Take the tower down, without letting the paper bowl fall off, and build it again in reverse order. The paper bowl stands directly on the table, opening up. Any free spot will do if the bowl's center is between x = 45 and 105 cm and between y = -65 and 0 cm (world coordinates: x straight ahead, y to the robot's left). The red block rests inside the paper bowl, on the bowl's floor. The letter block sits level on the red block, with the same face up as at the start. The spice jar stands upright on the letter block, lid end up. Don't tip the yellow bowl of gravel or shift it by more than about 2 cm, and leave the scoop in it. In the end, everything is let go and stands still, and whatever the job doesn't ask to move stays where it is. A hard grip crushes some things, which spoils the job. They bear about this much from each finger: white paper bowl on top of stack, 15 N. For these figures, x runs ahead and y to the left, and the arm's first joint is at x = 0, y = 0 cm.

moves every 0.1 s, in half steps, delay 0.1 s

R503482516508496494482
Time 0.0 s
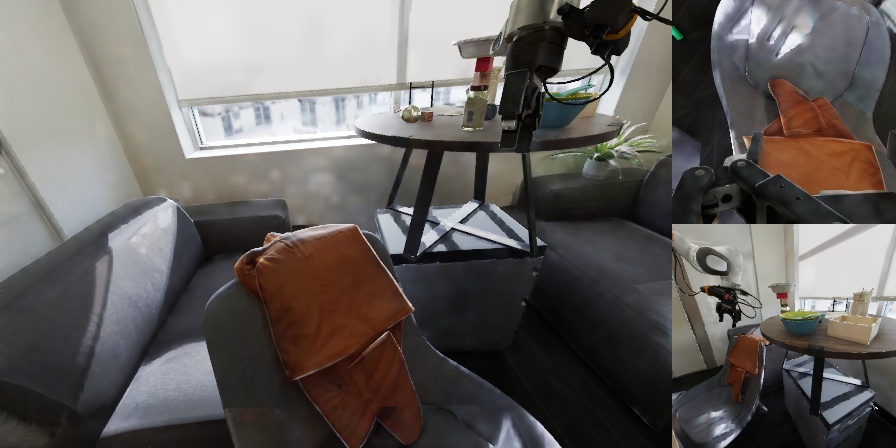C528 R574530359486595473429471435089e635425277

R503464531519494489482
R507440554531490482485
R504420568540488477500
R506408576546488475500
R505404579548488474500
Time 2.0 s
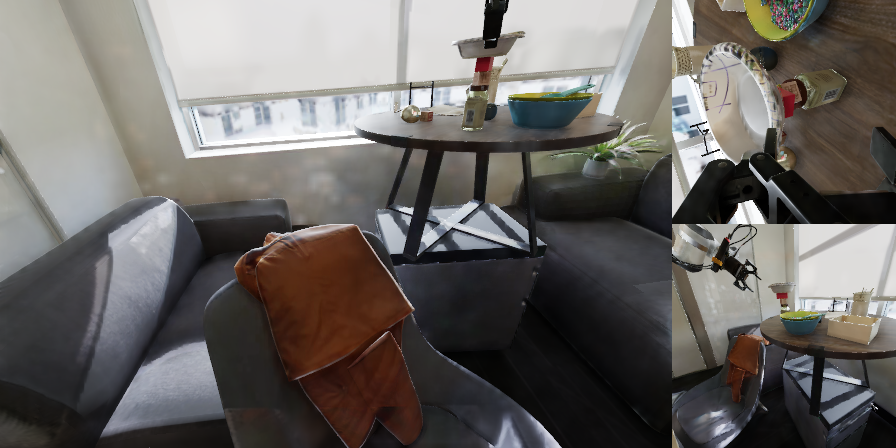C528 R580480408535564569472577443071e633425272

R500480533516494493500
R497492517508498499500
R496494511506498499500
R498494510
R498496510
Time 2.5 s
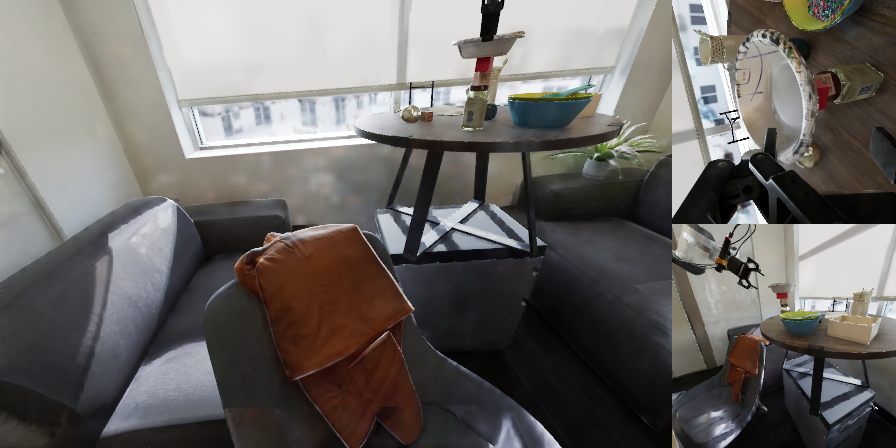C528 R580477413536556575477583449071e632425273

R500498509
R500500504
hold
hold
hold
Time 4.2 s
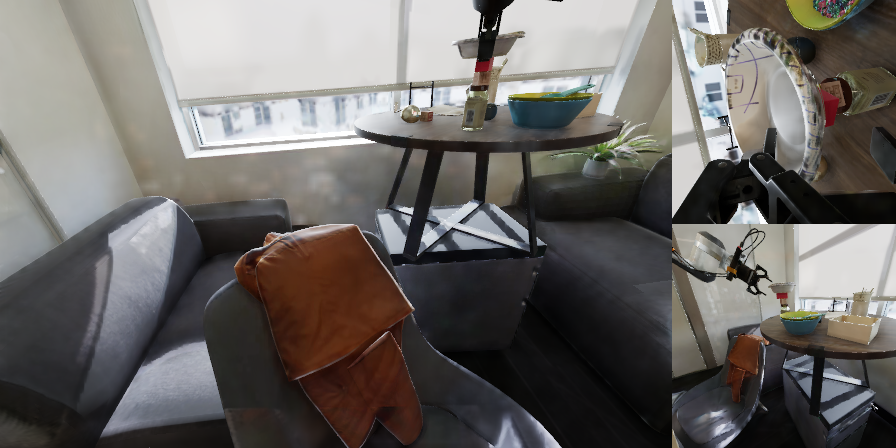C528 R585485422535554576478584450071e630426279

R507508521
R507508521
R503506516
R501500513
R500496511
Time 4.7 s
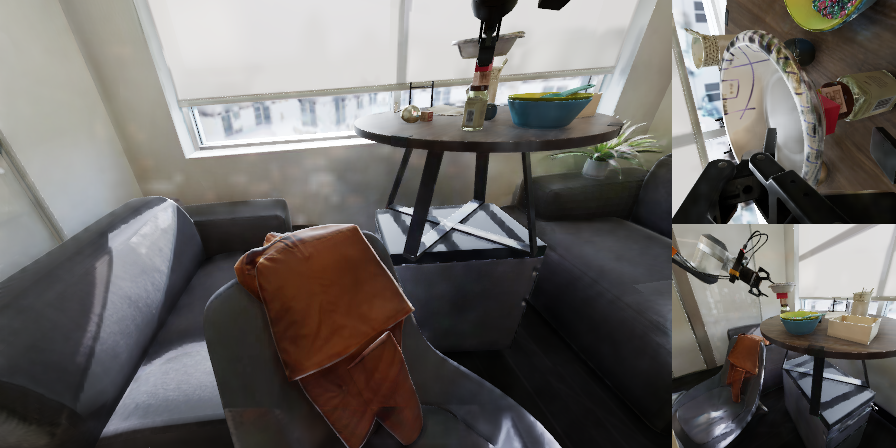C528 R586488424535555576478584450071e630426280

R500494509
R500494509
R500494509
R500494509
R499496507
R495498504
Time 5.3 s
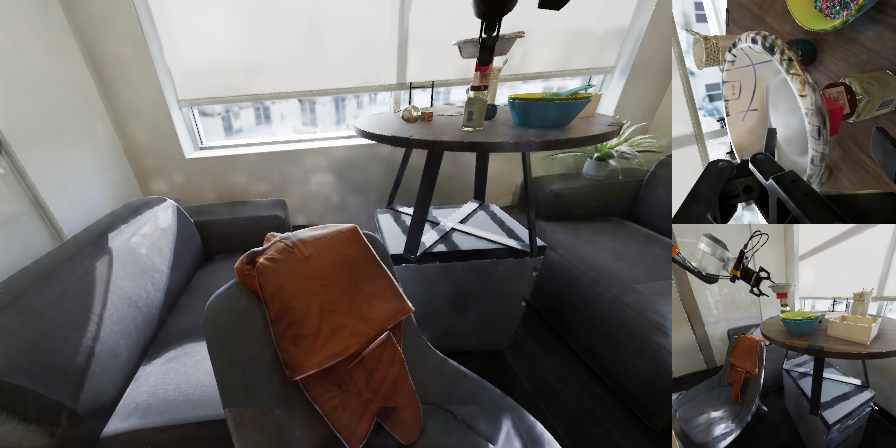C528 R587487425535554576477584451071e630426281

R495500502
R496500500
hold
hold
hold
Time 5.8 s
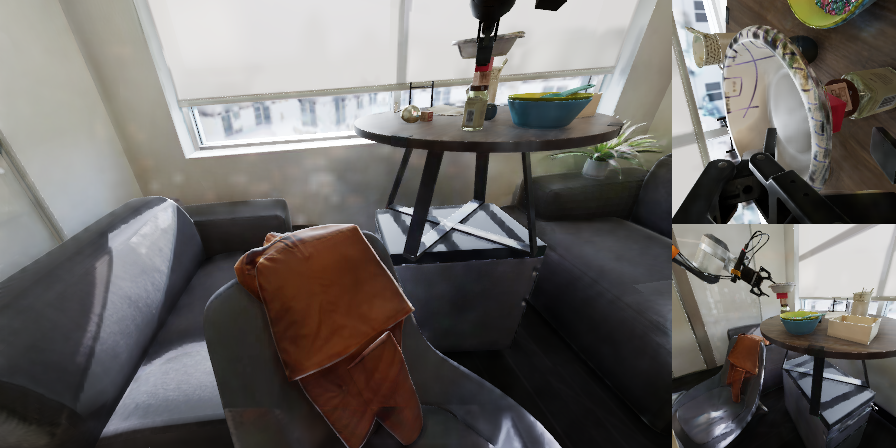C528 R586487426535555576477584450071e629426281

hold
hold
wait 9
R500498496500502500460
R499498494500502500460
R499498494500502500460
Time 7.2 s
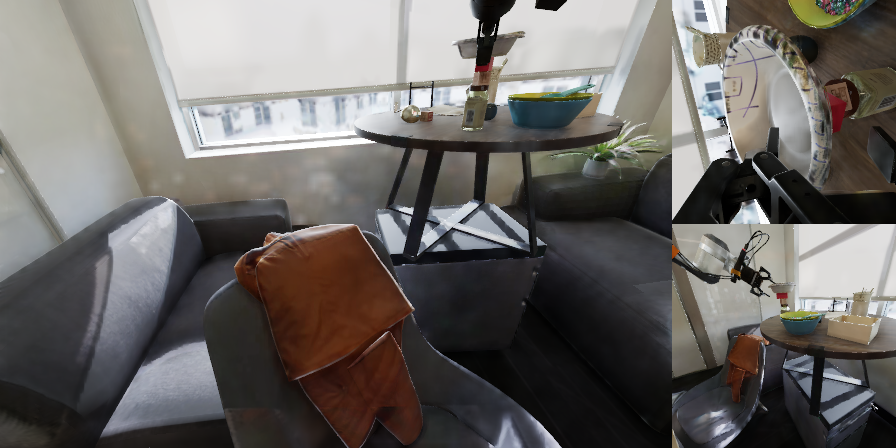C528 R586487426535555576477584450062e629426281

R500498496500502500461
R502498495500502500471
R502498495500502500482
R500498496500500500492
R500498496
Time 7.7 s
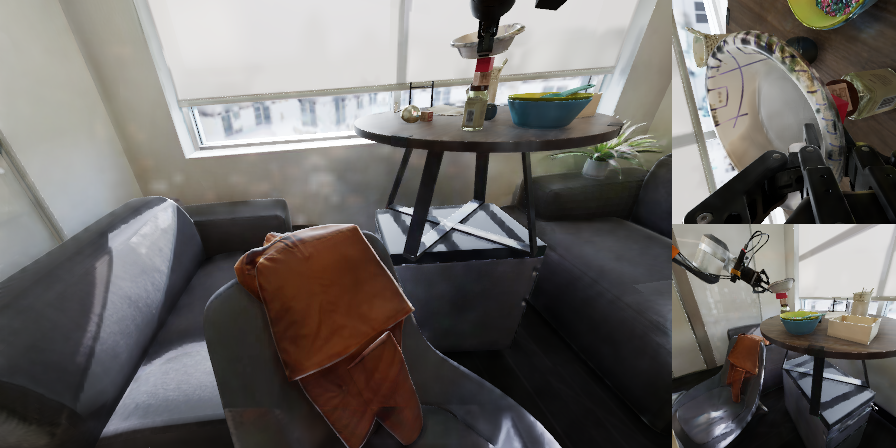C528 R586487425535554576478584450018e629426281

hold
hold
R501476497
R501454497
R501458497
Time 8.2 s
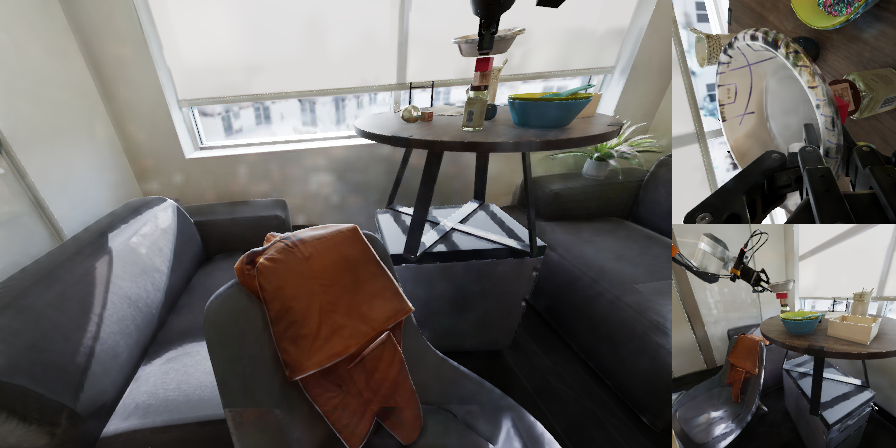C528 R586486425535554576478584451018e630426281

R498472496
R497492497
R497504499
R497506499
R498504501
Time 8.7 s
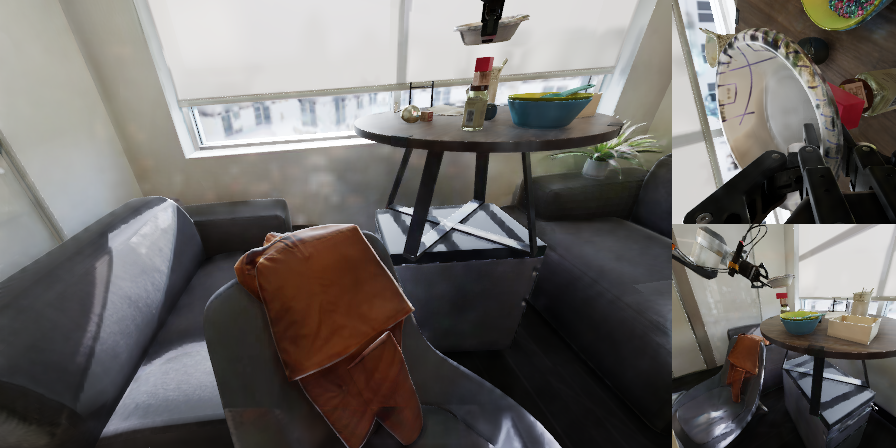C528 R586481425535554577478584451018e630426279

hold
hold
hold
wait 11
R471498504499502503500
R441496509497502503500
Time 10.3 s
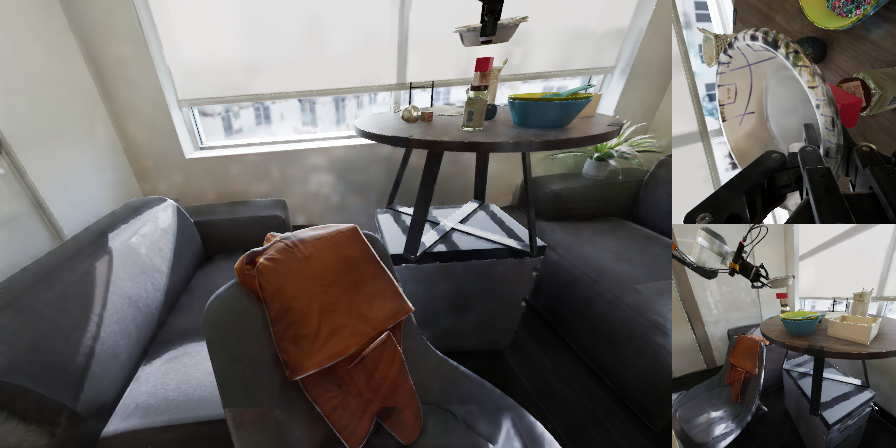C528 R586481425535555576478584450018e630426280

R439496510
R423498515497500503500
R419498519495500504500
R409498521495500504500
R429496519
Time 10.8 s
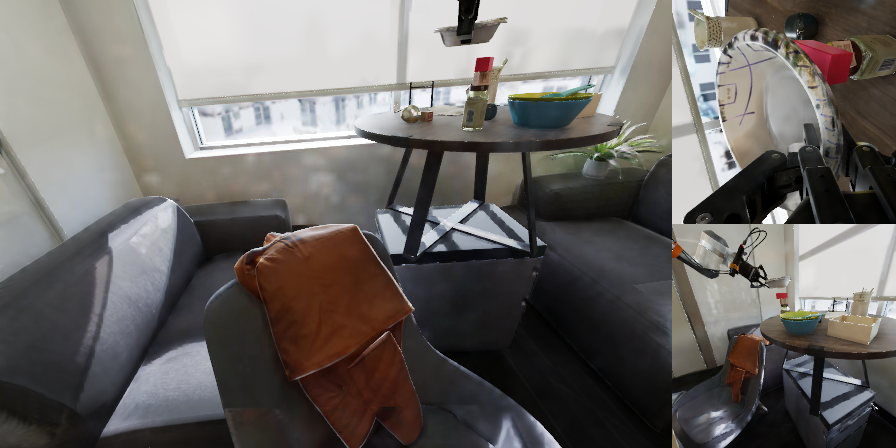C528 R574480426534557575476582449018e626427285

R428510521496500502500
R427522522495500502500
R420532523495502502500
R437554520495502504500
R456574515
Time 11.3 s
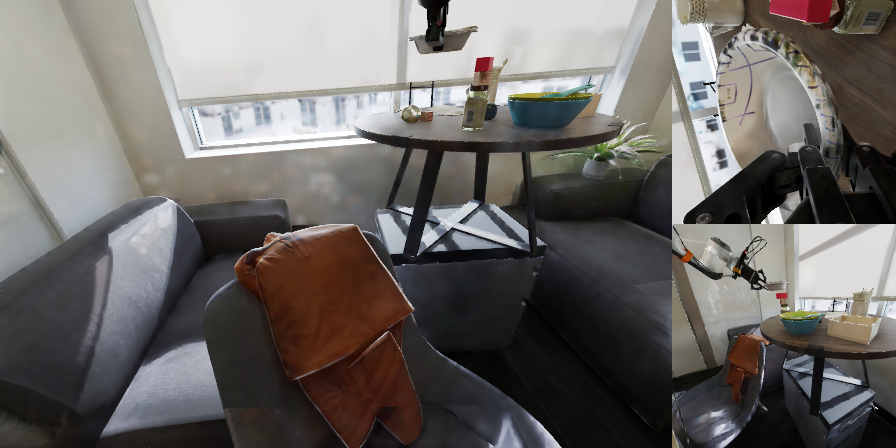C528 R560484428533560573475580445018e620430293

R475588513498502505500
R487564510
R493564510
R494568507504500505500
R496582506505498506500
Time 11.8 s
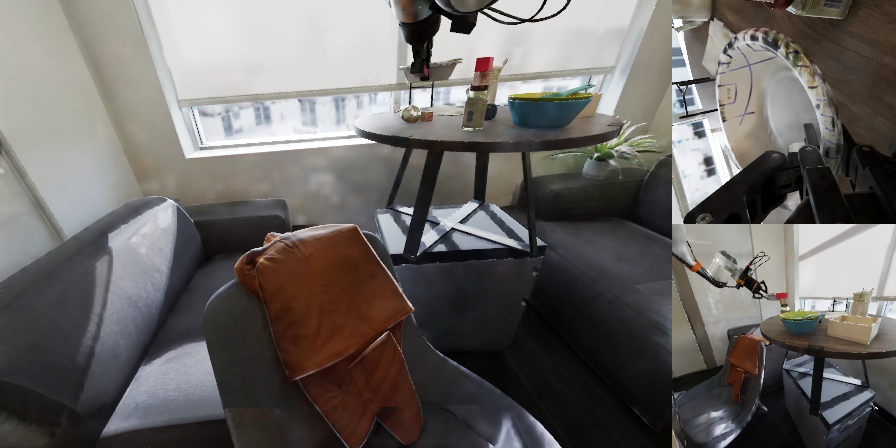C528 R556499429534564569473577442018e615433300

R499566507504498505500
R502570504506496504500
R505568502507496506500
R504570500507496506500
R506556499506496504500
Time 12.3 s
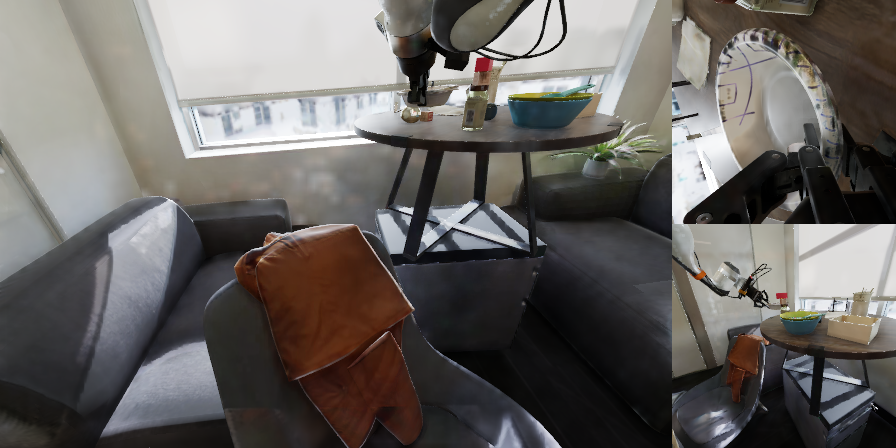C528 R555513429534565568472576441018e613435303

R505546498506496504500
R503538497508496503500
R503534497509496505500
R503530497509496505500
R503526497507496506500
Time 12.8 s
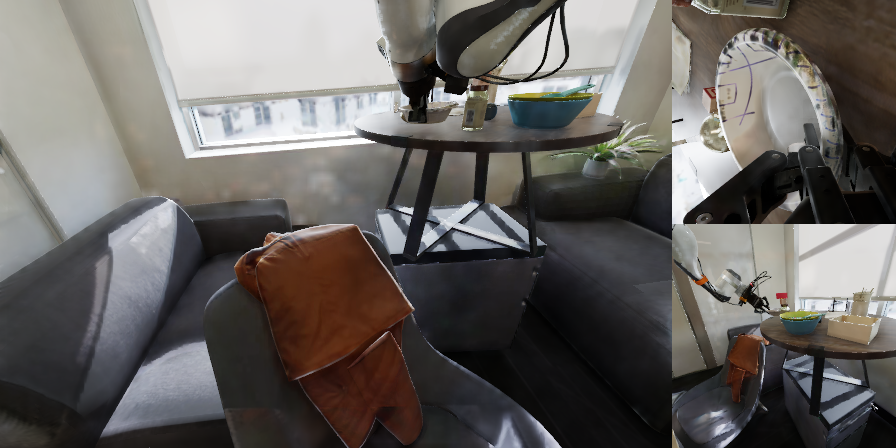C528 R556522428534565568472576441018e612436305

R503522497506496504500
R501520497506496504500
R502520499506496504500
R502522499506496504500
R502516499506496504500
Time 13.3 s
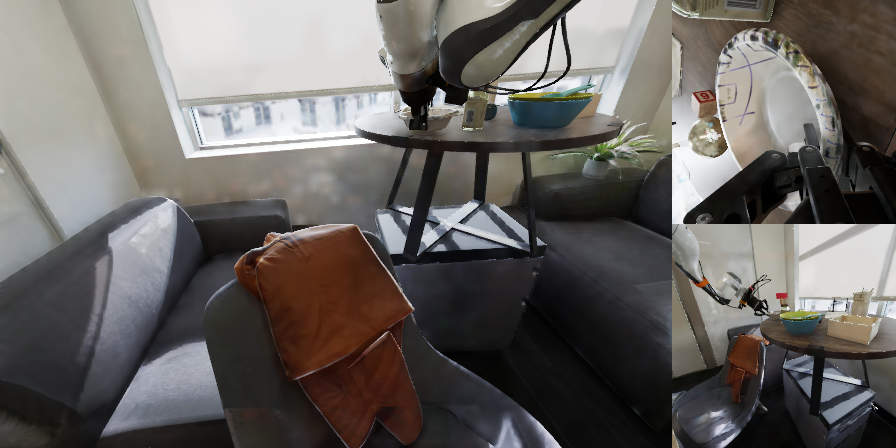C528 R557526427534565568472576441018e612436306

R500510500506496504500
R498504501509496505500
R498502501509494505500
R498502501506494504500
R500502500506496504500
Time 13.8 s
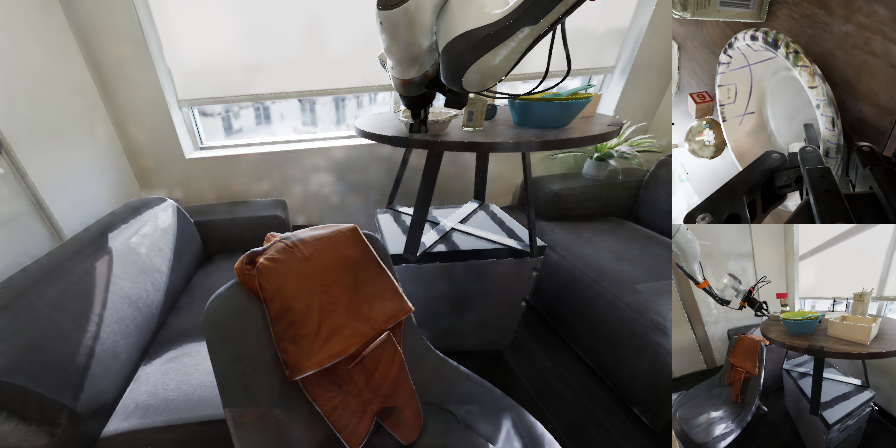C528 R557527427534565568472576442018e612437306

R501500497505496502500
R503498497
R502496495
R504494494
R505492496
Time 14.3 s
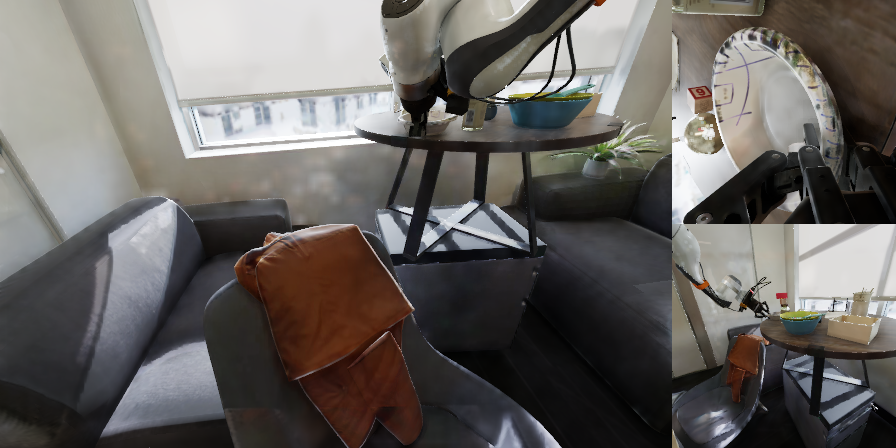C528 R556528428532563571472577443018e612436306

R503494497
hold
hold
hold
hold
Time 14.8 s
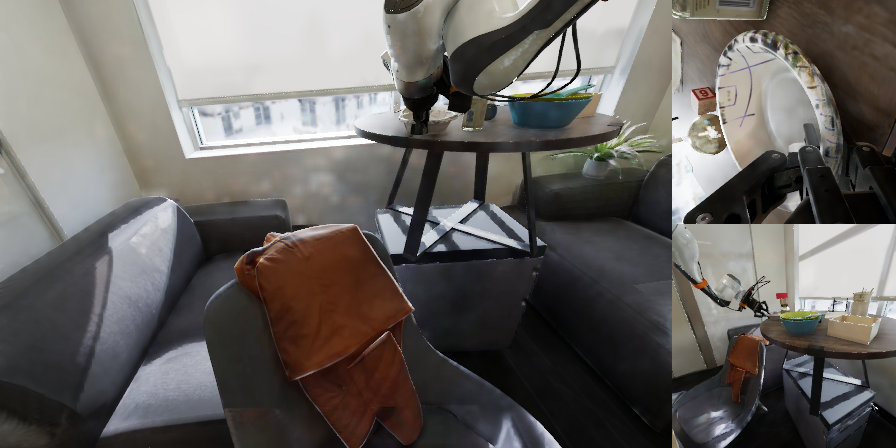C528 R557527427531563571472578443018e613436305

hold
R498502501498500501511
R498502501498500501511
R498500501498500501508
hold
R487478477
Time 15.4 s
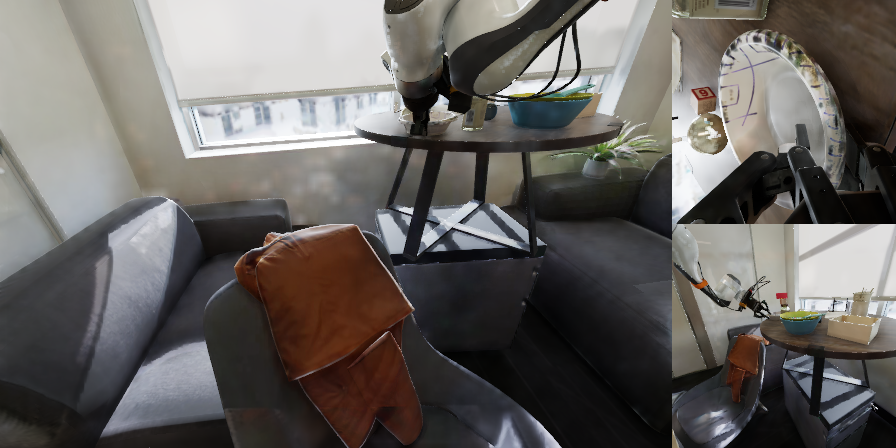C528 R557527427531563571472578443030e613435305

R479458453
R482424440494502505500
R496398434486502508500
R533378461477504517500
R563370489467502524500
